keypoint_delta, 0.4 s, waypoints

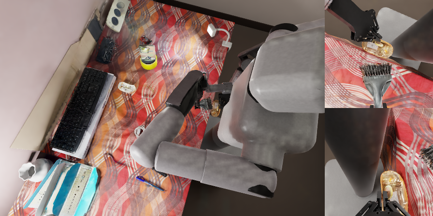R 320 1045 333, -36 64 -67, -91 -9 41, 2. L 166 947 321, 15 99 2, 10 0 -99, 16. Camera 1025, 0 95 30, 100 0 0

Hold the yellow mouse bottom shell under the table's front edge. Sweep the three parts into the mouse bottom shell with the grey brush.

R503477498496502503505503499 L484509489507498517510498485
